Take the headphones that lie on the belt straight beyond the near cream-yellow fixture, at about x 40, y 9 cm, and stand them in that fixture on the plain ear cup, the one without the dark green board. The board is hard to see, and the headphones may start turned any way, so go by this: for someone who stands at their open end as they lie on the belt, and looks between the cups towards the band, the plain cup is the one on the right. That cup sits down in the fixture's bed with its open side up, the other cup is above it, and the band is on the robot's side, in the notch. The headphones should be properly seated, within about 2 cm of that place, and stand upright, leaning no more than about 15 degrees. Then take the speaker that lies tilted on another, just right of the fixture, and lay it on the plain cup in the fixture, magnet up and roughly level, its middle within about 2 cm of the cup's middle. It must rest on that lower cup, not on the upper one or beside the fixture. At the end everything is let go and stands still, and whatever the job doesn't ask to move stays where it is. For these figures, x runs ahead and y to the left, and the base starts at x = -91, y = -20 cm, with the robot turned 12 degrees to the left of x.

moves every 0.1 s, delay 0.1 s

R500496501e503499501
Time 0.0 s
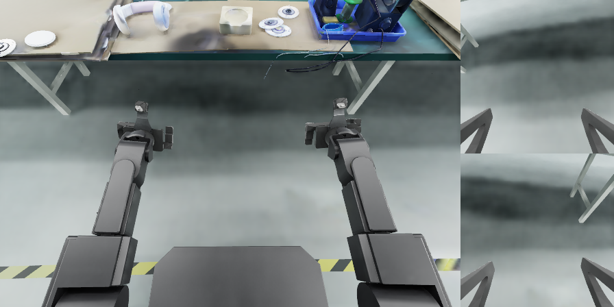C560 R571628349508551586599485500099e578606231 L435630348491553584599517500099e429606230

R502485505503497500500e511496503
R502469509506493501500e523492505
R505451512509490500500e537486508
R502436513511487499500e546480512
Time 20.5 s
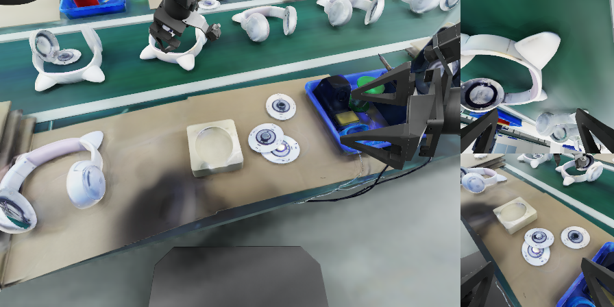C559 R550566307422550537543500590099e648548240 L465583388461586531468519407076e455506316

L488531506498500501484e502530504
L489530504e500530504
L499524500498498495500
L495513502
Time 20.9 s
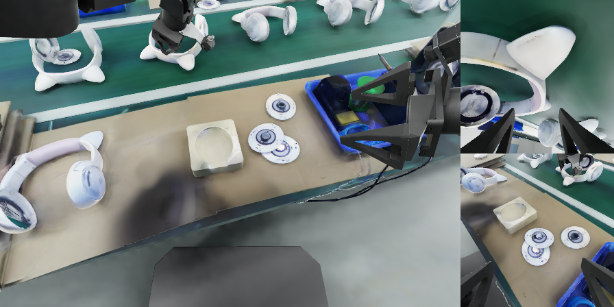C559 R550566307422550537543500590099e648548240 L460592391459586531467518407048e457513317

L498512503
L497513502
L496516499
L495515499
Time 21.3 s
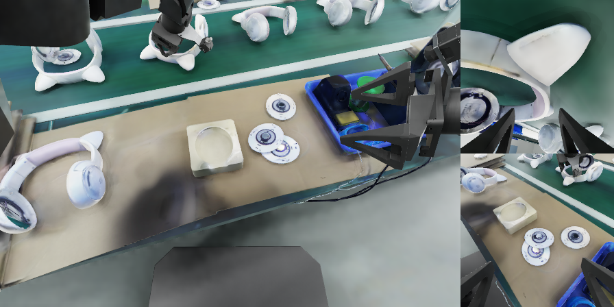C559 R550566307422550537543500590099e648548240 L459594393460586532467519407048e459516318

L496512500
L497512500e500512500
L497513499e500513500
L503515496498498495500
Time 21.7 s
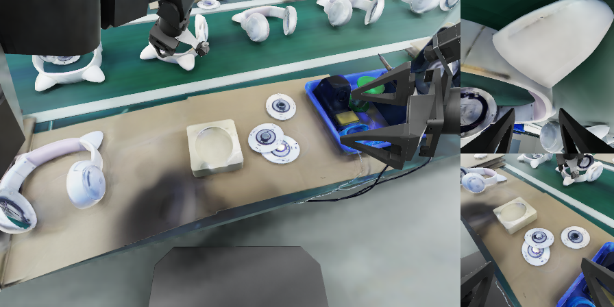C559 R550566307422550537543500590099e648548240 L456597394458585532467519408048e461519318

L502509497498499498460
L502505498499500499460
L501504498499500500465
L501506497499500500485
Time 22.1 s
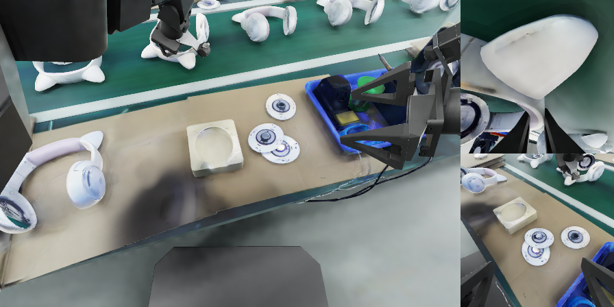C559 R550566307422550537543500590099e648548240 L457598394460586531468519407015e461520318

L501505497499500500486
L501505497499500499486
L501505497
L500505497
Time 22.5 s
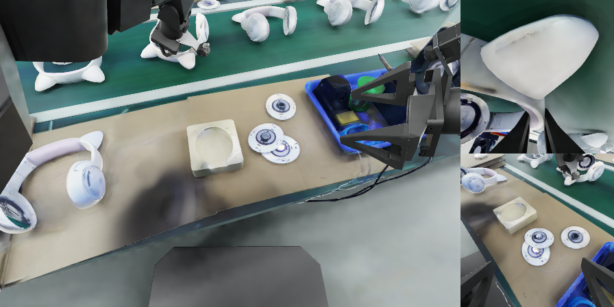C559 R550566307422550537543500590099e648548240 L457598394460586531468519407014e461520318

L499504497
L501504497
L501504498
L500504498
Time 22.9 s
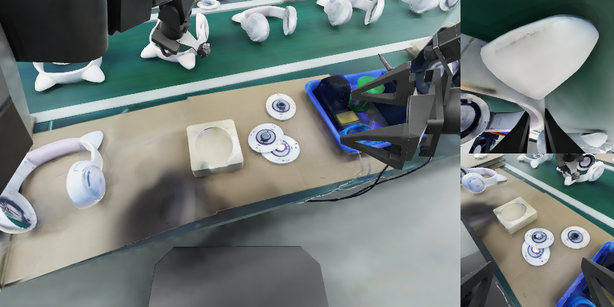C559 R550566307422550537543500590099e648548240 L457598394459586532468519407014e461520318

L500504498
L500504498
L500504498
L500504498
L500504498
L500504498
L500504498
L500500498
L500496498
L500485498
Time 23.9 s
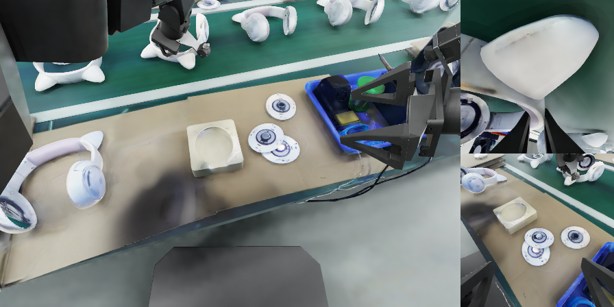C559 R550566307422550537543500590099e648548240 L457598394459586532468519407014e461520318

L500474497
L503463494500500497490
L505455492500499494490
L507454487501498490490
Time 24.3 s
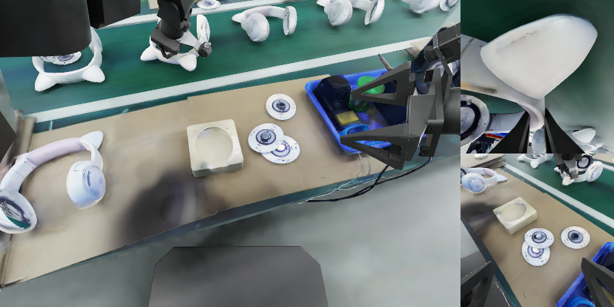C559 R550566307422550537543500590099e648548240 L459595389462589526469515406014e454517317

L509460482501496488490
L507472485500498491490
L509475483500499492490
L513473478500497489490
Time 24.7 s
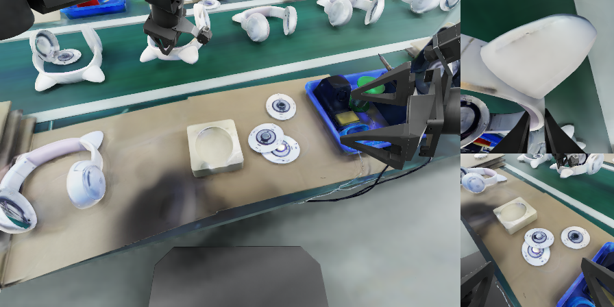C559 R550566307422550537543500590099e648548240 L463588380474594520477514404014e439512314

L509471479501498490490
L506472478500497490490
L511473475500497488490
L511474478501498489490
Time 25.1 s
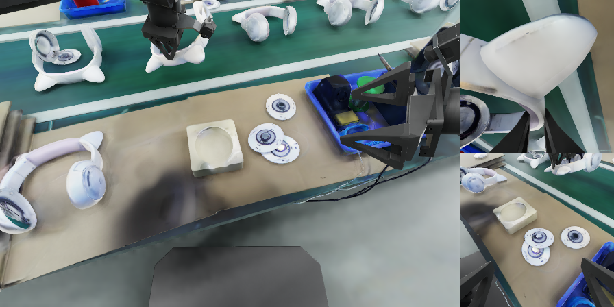C559 R550566307422550537543500590099e648548240 L469583367491599514486513402014e426510310

L510474476500497489490
L512474474499496488490
L510475477500498490490
L510476476500498489490
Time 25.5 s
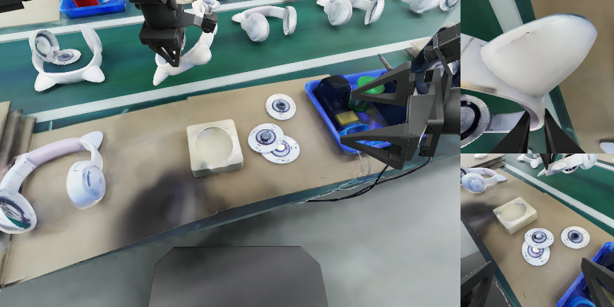C559 R550566307422550537543500590099e648548240 L473580357505599509493510401014e417510305

L513476473500497487490
L510478476500497489490
L510481474499497489490
L513482472499496487490
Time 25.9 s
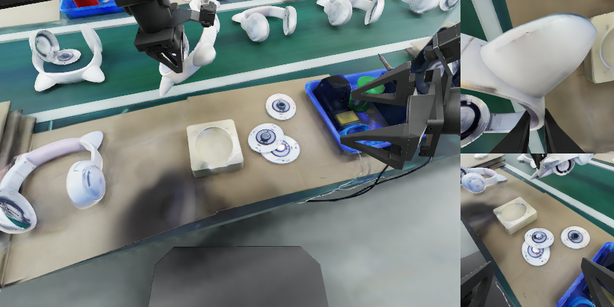C559 R550566307422550537543500590099e648548240 L478575346520598507501507400014e409510300

L510484473499498489490
L509487471498498489490
L513486470498496487490
L509486473499498489490
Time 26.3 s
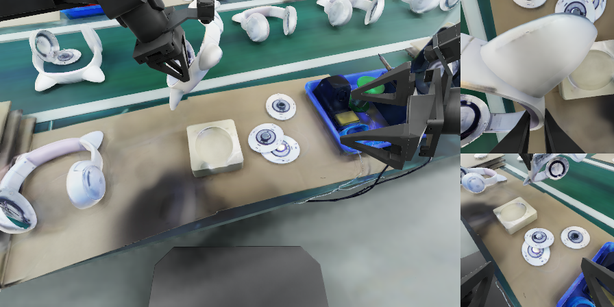C559 R550566307422550537543500590099e648548240 L484572335537593504508502400014e402512295

L509486471498498489490
L512485471498496487490
L509486473499498490490
L509487471498498489490
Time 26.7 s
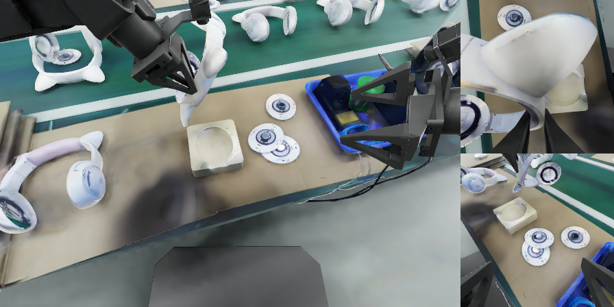C559 R550566307422550537543500590099e648548240 L488570324552586502513495401014e395515289

L512485470498496486490
L507488473498497489490
L508489471498498490490
L511486470498496487490
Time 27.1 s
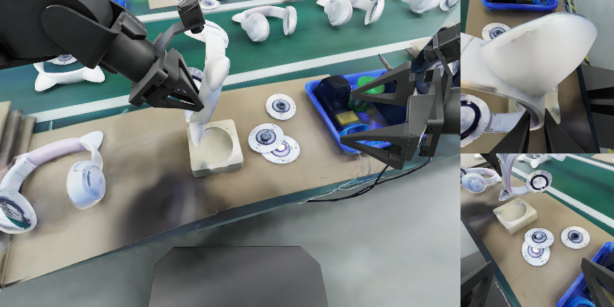C559 R550566307422550537543500590099e648548240 L493567313565576501517487402014e390518284

L508488472498497489490
L507490470498498490490
L510488472498496487490
L507489472498498489490
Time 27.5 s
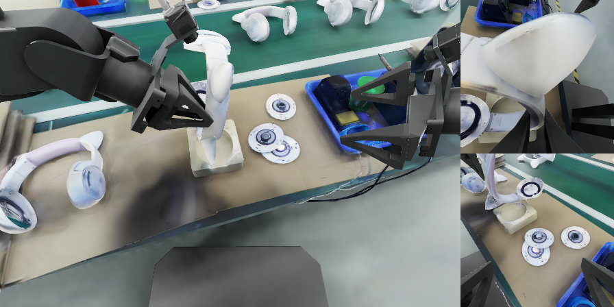C559 R550566307422550537543500590099e648548240 L497564302577563503520480404014e387521279

L505493475498498492490
L506492482499497492490
L505494481500499493490
L503495485500499494490
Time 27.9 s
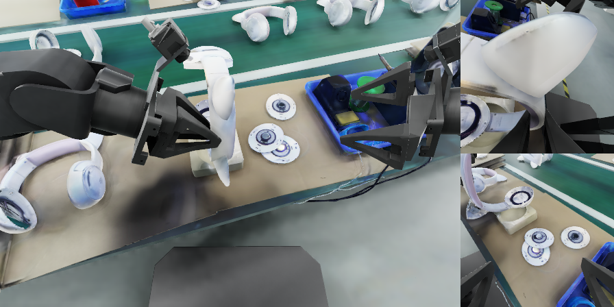C559 R550566307422550537543500590099e648548240 L501563292586551503520471406014e385525276

L500496493501499497490
L500498495501499498490
L501498497501498498490
L500500494500499498490
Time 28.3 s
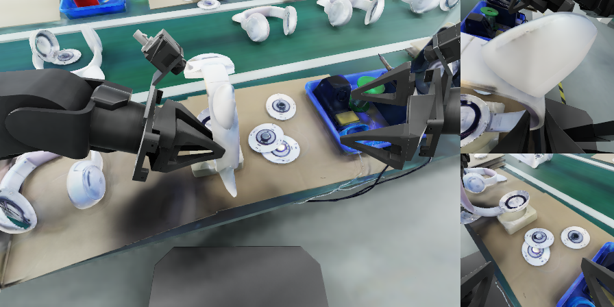C559 R550566307422550537543500590099e648548240 L502563289588548504520470407014e384527275

L500499494501499498490
L500500496501499498490
L500502496
L499504498
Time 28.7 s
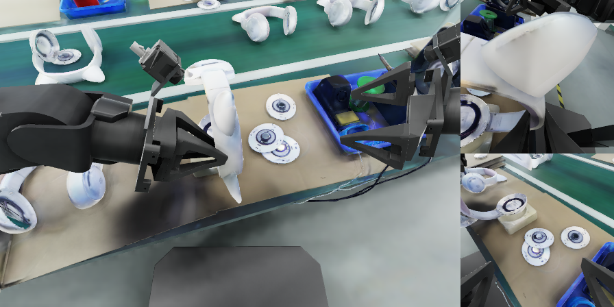C559 R550566307422550537543500590099e648548240 L503563287590544505521469407014e384528274

L498502500
L498499501
L498498502
L498498502
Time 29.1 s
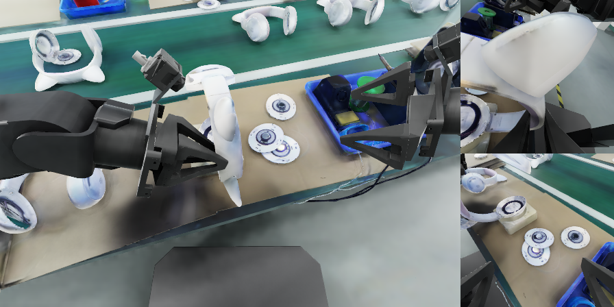C559 R550566307422550537543500590099e648548240 L503565286590544505520468407014e384529274

L498498502
L498498502
L499498502
L500498502
L500497502
L500498501
hold
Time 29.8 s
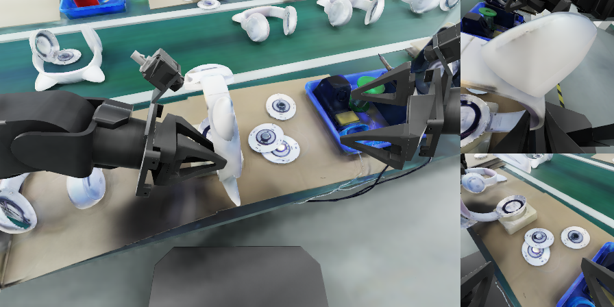C559 R550566307422550537543500590099e648548240 L502564287589544505521469407014e384529274

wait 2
L498502500
L497505501
L495510502499500501490
L495513503
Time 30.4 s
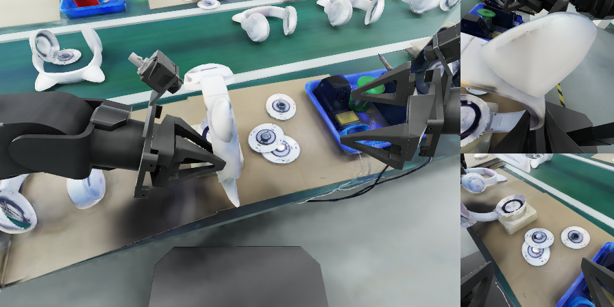C559 R550566307422550537543500590099e648548240 L502565285590544504519470406014e383529274

L494514506498499502490
L495513506498499502490
L496513506
L497513505
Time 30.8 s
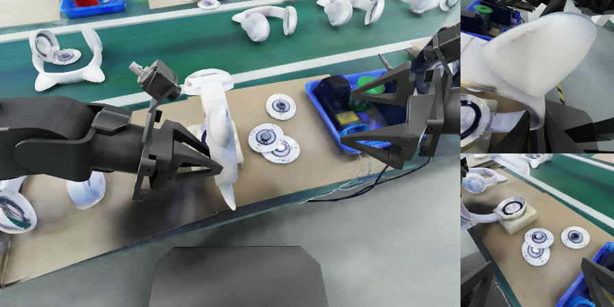C559 R550566307422550537543500590099e648548240 L501567285589545503517471406014e383529273

L497513505498498501490
L497511505
L498511504
L498509504
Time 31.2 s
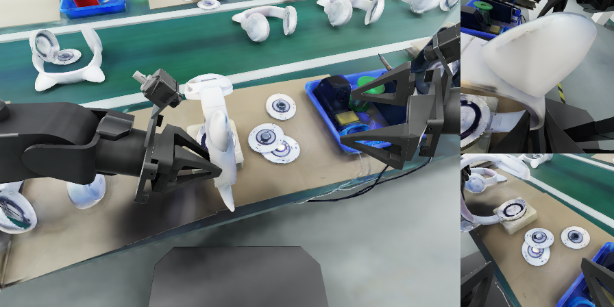C559 R550566307422550537543500590099e648548240 L501570285589545503518471406014e383530273

L498507504
L498506505
L498505505
L499504504
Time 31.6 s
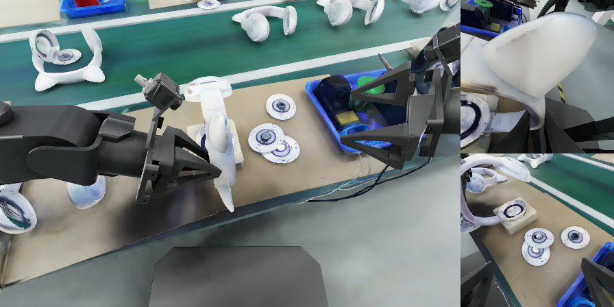C559 R550566307422550537543500590099e648548240 L500571286589546503519470406014e383530273

L500502501
hold
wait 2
L500500500499500500536
L500500500499500500536
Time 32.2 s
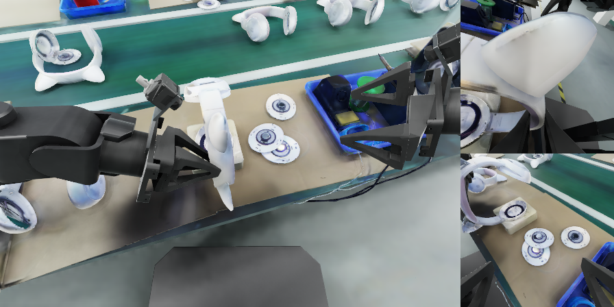C559 R550566307422550537543500590099e648548240 L500572286589546503519470407017e383531273

L500500501500500500530
L500500500500500500510
hold
hold
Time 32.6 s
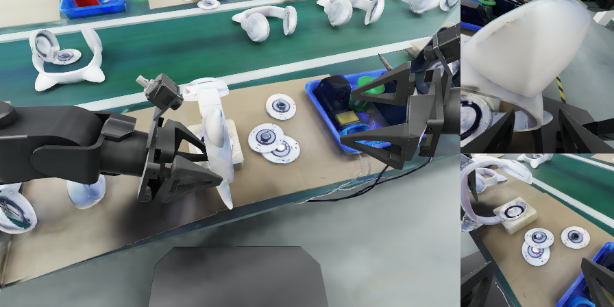C559 R550566307422550537543500590099e648548240 L500572287589546503519470407048e383531273

hold
R500500499500500500460 L496497500
R500500500500500500460 L492494499
R500500499500500500460 L480489502
R500500500500500500468 L472484502
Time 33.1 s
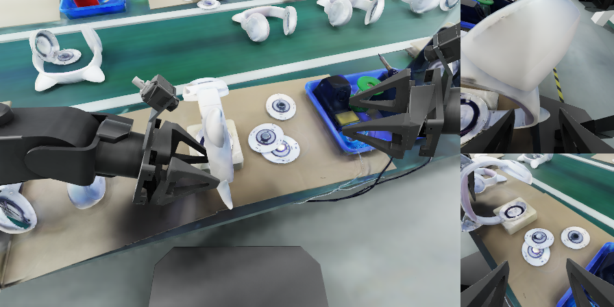C559 R550566307422550537543500590057e648548240 L498571285589545501517468407049e382529270

R500500499500500500484 L468477507503498501500
R500500500500500500495 L469473507503498501500
L476477507503498500500
L479479507503497500500
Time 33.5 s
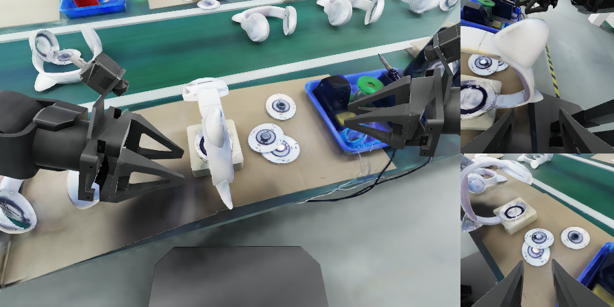C559 R550566307421550537543500590031e648548240 L486563284589545501518467407049e375521256

L482480505
L483480505503499501500
L486484505503499501500
L489486505503499500500
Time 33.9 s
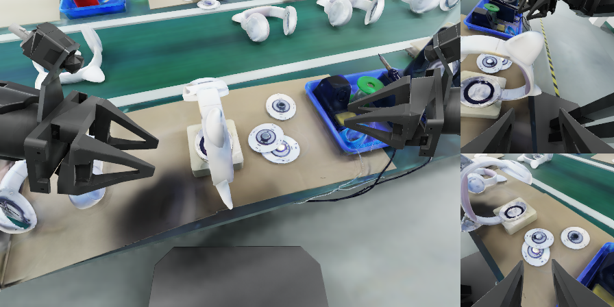C559 R550566307422550537543500590031e648548240 L481558284589546501518467407049e373517249

L491488504
L493490505
L493490504
L493489503
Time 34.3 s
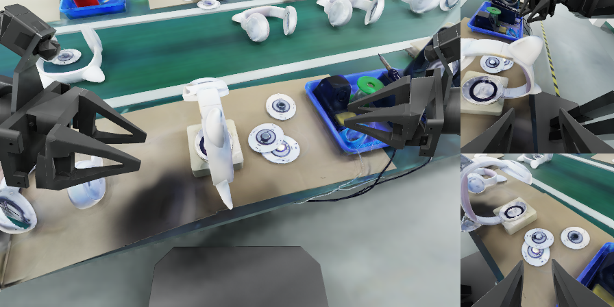C559 R550566307422550537543500590031e648548240 L478555285589545501518467407049e372516245

L492489504
L493490504
L495492504
L497494503
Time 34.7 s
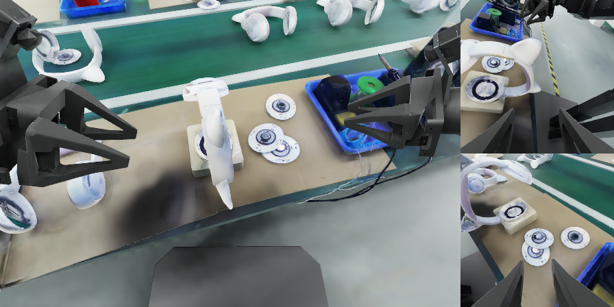C559 R550566307422550537543500590031e648548240 L476553285589545502518467407049e372515242

L498495503
L499495502
L499495503
L499495502
L499496501
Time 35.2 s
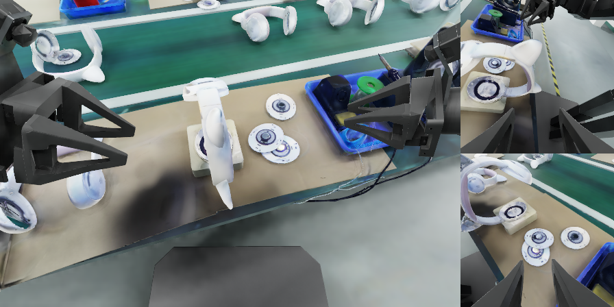C559 R550566307422550537543500590031e648548240 L476553285589545502518468407049e372514242

L499498501
hold
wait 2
R499503502500501500500e499502502
R496513507499504499500e495511506
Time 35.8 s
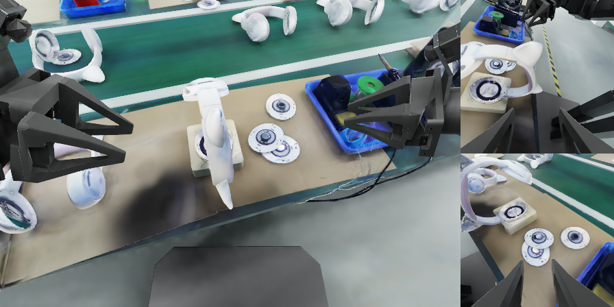C559 R550566307422550537543500590031e647548241 L476552285589545503519469407049e372514242

R490528512497508498500e490523511
R480539514497510499500e483537517
R473543513497511499500e477543521
R468543511497512499500e472545522
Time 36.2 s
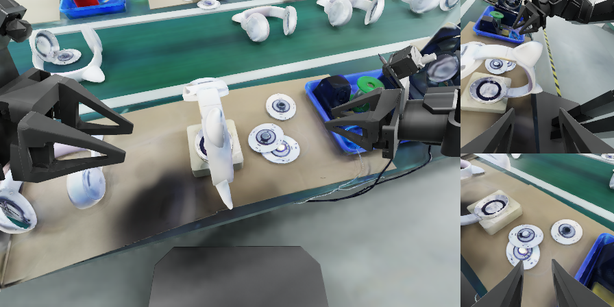C559 R547577314431553549556497583031e643557245 L476552285589545503519469407049e372514242

R463538508499512500500e468546523
R460530505500510501500e465544522
R460521501501509502500e465538520
R465513500502508503500e467531517
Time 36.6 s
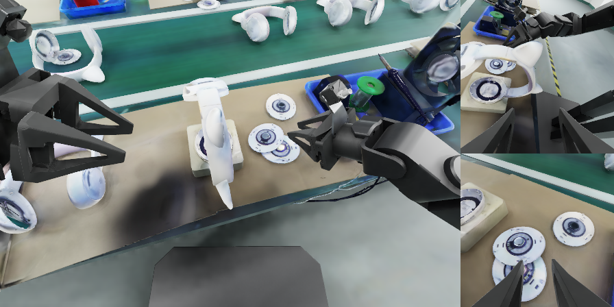C559 R534592319445553564573494568031e630575253 L476552286589545503519469407049e372514242

R470508497501504503500e474523513
R481504498501502502500e483514508
R491502500e492505505
R497502501
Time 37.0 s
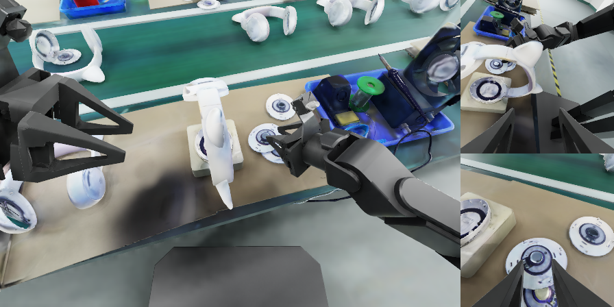C559 R527593318446551567576495565032e623582256 L476552286589545503519469407049e372514242

R498501502
R498501502
R498501502
R498501502
R499500502
hold
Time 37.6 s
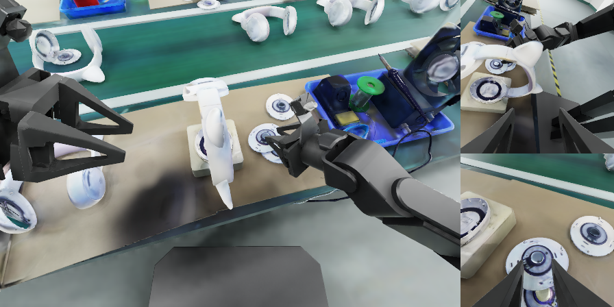C559 R527594318446551567576495565032e622583257 L476552286589545503519469407049e372514242

hold
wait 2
R497502502
R496505504499500501500
R494507507498500502500
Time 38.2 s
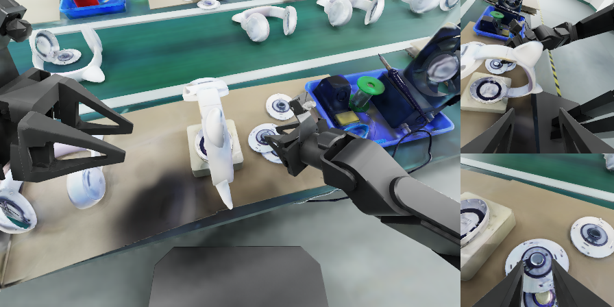C559 R526594319446551567576495565032e622583257 L476552286589545503519469407049e372514242

R496508507
R497506507
R498505504
R498506502499500501500
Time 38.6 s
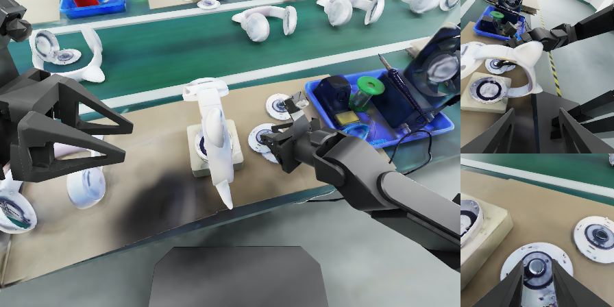C559 R525597321446551567577498564032e620584258 L476552286589545503519469407049e372514242

R499507501
R500507500
R500507498
R500507497
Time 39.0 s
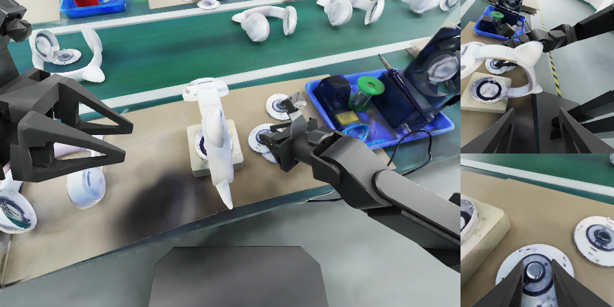C559 R524598322446550567577498564032e620585258 L476552286589545503519469407049e372514242

R500505497
R500505496
R500505496
R500505496
R500505496
R500505496
R500505496
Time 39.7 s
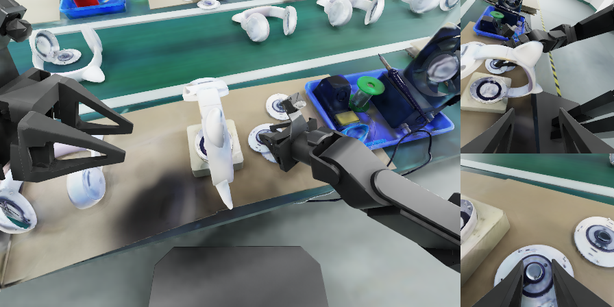C559 R524599323445550567577498564032e620585258 L476552286589545503519469407049e372514242

R500504497
R500504497
R501504498
R500503498
R501503498
R501503498
R501503498
R501503498
R500503498
R501503498
R501503498
R500503498499500499492
R501503498499500499492
R501503498499500499485
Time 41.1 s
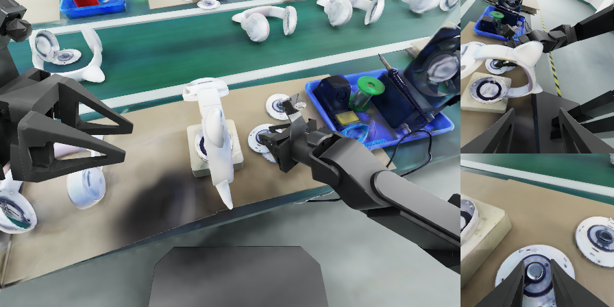C559 R524599322445549567577498564027e619585258 L476552286589545503519469407049e372514242

R502503499499500499486
R502503500499501499488
R503503500499501499490
R502503500499500499494
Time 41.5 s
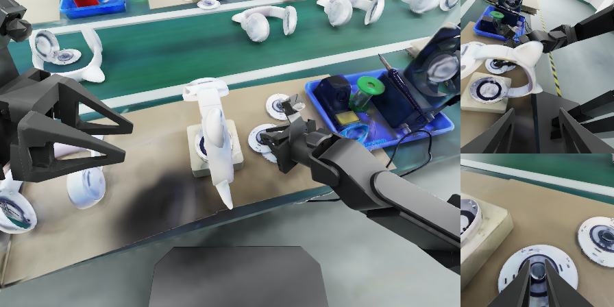C559 R523599322444549567576498565016e619585258 L476552286589545503519469407049e372514242

R502503500499500499494
R502503500499501499494
R501502500
R501503500
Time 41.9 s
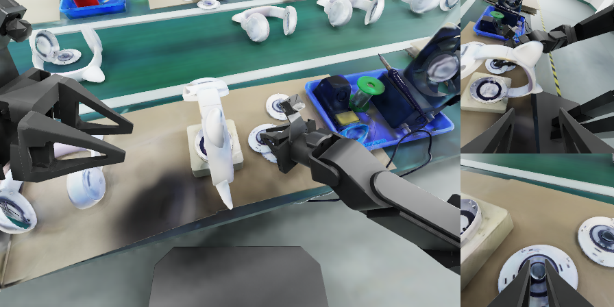C559 R523599322444550567576498565016e619585258 L476552286589545503519469407049e372514242

R502503500
R502503500
R502503500
R501503500
R501503500
R502503500
R502503500
R502503500
R501503500
R501503500
R502499500
R504496501
R506486501
R508475502
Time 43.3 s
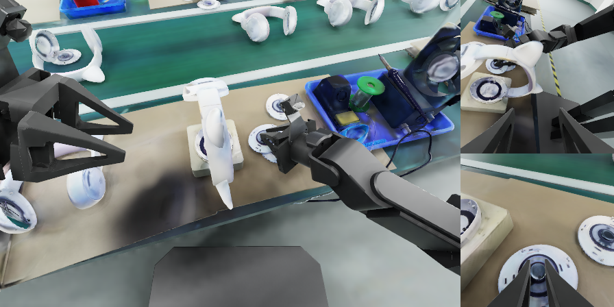C559 R524599321445551566577499564016e619585258 L476552286589545503519469407049e372514242

R508464504503498501490
R508455507505497502490
R503455507508493503490
R497458506510488506490
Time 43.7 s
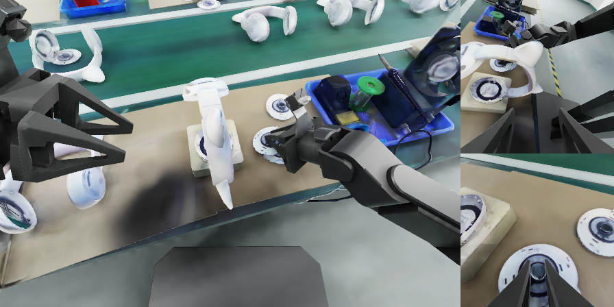C559 R525594319441555559572503569016e623581259 L476552286589545503519469407049e372514242

R496470503508486505490
R498476505507485504490
R498479508507485505490
R500482510507487504490
